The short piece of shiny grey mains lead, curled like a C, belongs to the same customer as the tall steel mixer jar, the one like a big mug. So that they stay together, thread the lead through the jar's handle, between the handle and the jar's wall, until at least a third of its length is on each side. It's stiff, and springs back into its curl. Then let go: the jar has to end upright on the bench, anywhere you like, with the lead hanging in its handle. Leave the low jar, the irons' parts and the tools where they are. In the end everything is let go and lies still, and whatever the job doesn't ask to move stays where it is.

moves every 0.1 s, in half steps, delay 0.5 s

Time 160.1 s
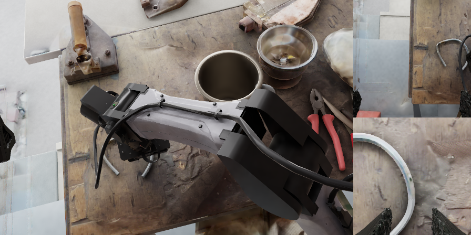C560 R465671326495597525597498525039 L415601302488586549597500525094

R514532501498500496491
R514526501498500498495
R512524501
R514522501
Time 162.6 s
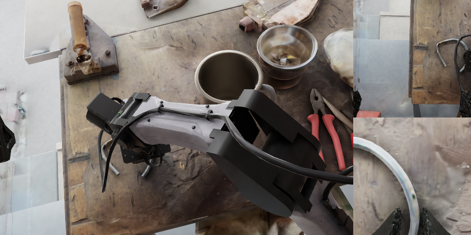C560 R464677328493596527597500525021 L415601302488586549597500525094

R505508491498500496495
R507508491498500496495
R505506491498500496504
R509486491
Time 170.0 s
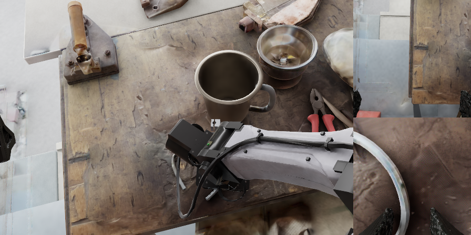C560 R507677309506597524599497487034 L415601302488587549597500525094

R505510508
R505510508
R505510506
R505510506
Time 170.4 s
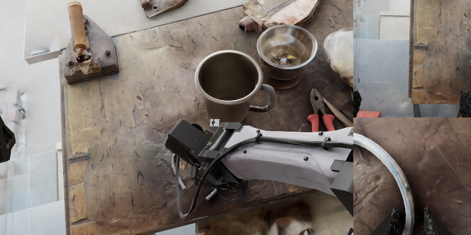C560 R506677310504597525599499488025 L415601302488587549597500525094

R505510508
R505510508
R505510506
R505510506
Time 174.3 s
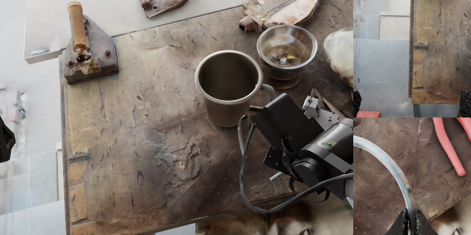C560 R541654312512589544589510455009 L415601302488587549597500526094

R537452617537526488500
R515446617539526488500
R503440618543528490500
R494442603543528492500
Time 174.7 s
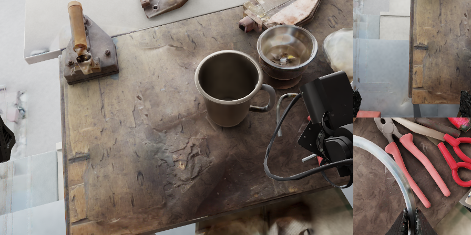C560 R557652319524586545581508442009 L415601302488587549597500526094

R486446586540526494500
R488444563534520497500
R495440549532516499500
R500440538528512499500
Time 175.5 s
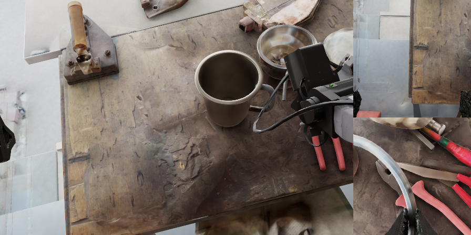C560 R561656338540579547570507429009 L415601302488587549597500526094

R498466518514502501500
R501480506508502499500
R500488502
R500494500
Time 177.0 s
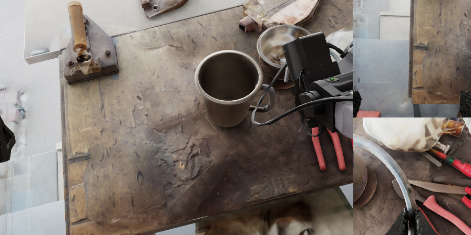C560 R561649343543572554566515427009 L415601302488587549597500526094

R477540470487504493500
R485538467487496489500
R499534468482482484500
R509540465478470476500
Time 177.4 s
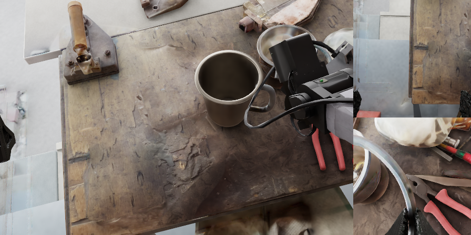C560 R554648344541571557565522427009 L415601302488587549597500526094

R523540466473454472500
R525536471471442471500
R524530482471434475500
R523534488470430477500
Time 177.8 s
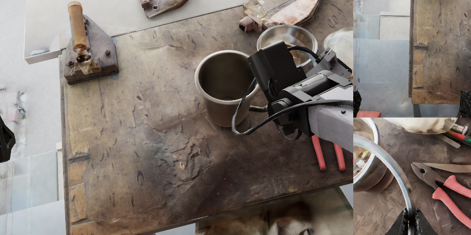C560 R548650343540571558565522427009 L415601302488587549597500526094

R517538492466426481500
R512542495464422483500
R504544498465418487500
R498548498467416491500
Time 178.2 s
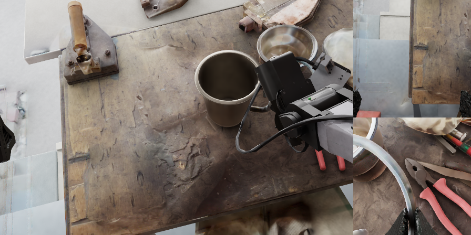C560 R552651339538571559579509439009 L415601302488587549597500526094

R488548501468416497500
R478546506470416501500
R465548513470414505500
R458542520471414509500
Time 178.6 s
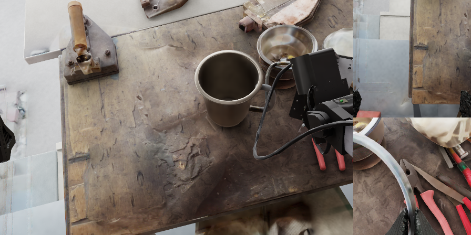C560 R558652340528575560593495463009 L415601302488587549597500526094

R451540517471416515500
R449542511471416517500
R444546501472418523500
R441550496472420527500
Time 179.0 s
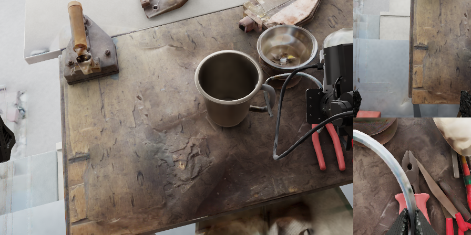C560 R562655341513582556599488495009 L415601302488587549597500526094

R445554487477430532500
R446556483484440538500
R450558479490456541500
R452558480496466545500
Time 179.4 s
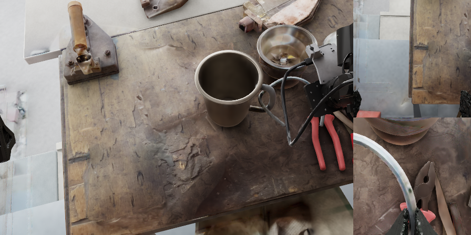C560 R560658347495588547595490529009 L415601302488587549597500526094

R456552484500476542500
R460554482502482540500
R464546477499486532500
R468534479497488528500
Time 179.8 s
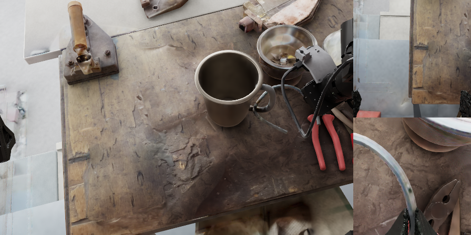C560 R556665350476590536584500555009 L415601302488587549597500526094

R472524479496490522500
R474524476494490521500
R475526474492492519500
R477528472490492519500
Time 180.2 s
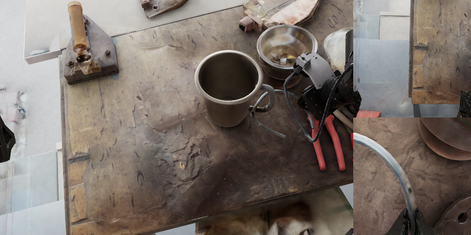C560 R554670351463586535578508561009 L415601302488587549597500526094

R477524474490492517500
R482514480493494515500
R485502489497496510500
R489498493499498508500
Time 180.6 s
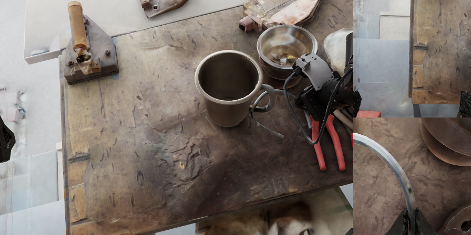C560 R553670351460584537577509563009 L415601302488587549597500526094

R494498497
hold
hold
hold
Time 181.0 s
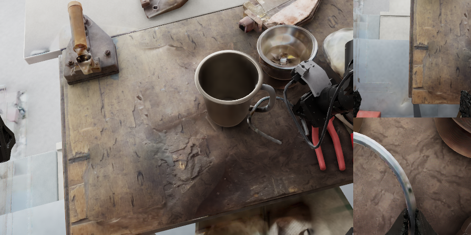C560 R551674349454583533575516564009 L415601302488587549597500526094

hold
R502502498500500498523
R502500500500500498523
R502500500500500498514
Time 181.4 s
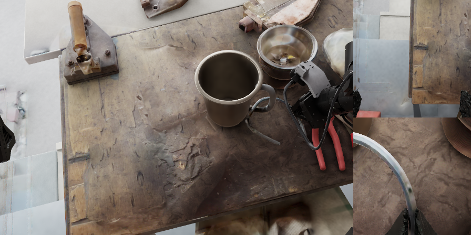C560 R550674348452581532574518565008 L415601302488587549597500526094

hold
hold
hold
R510486495
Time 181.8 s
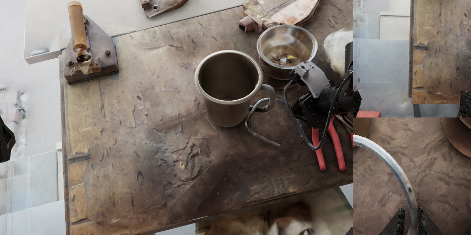C560 R550674348452581532574518565023 L415601302488587549597500526094

R517474490
R529448483
R532420481
R533388483
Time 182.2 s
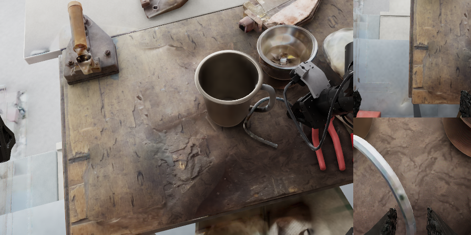C560 R550674348452581532574518565030 L415601302488587549597500526094

R531368487508498499500
R524374482
R516388474
R504426476496494502500
R494454480496494504500
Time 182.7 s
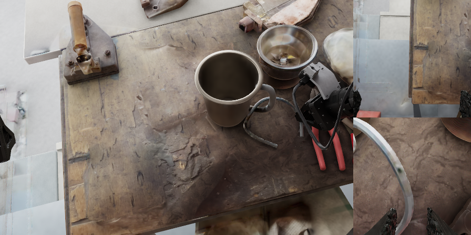C560 R554670345453582531575519563030 L415601302488587549597500526094

R491472485
R493474493
R494474499
R496472502
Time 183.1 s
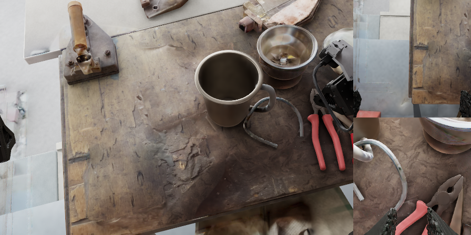C560 R560654344454582534576516563030 L415601302488587549597500526094

R496474504506500501500
R498478504506500499500
R498486502
R500494502
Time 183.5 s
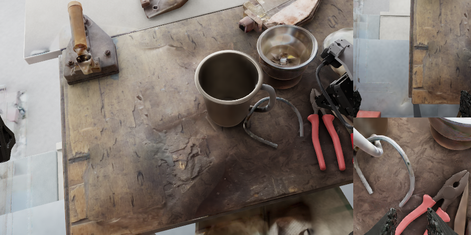C560 R560652342453583531574519564030 L415601302488587549597500526094

hold
hold
hold
hold
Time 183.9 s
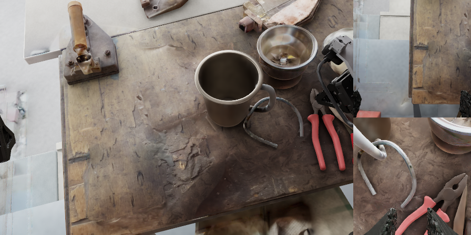C560 R559649342452582532574518565030 L415601302488587549597500526094

hold
hold
hold
hold
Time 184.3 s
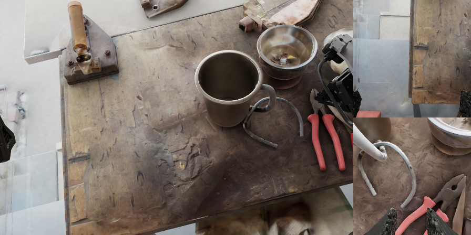C560 R559649342452582532574518565030 L415601302488587549597500526094

hold
hold
hold
hold
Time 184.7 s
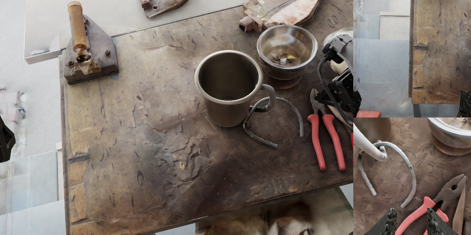C560 R559649342452582532574518565030 L415601302488587549597500526094

hold
hold
hold
hold
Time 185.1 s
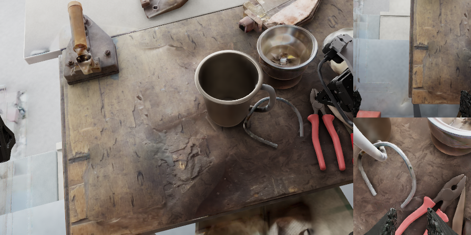C560 R559649342452582532574518565030 L415601302488587549597500526094

done
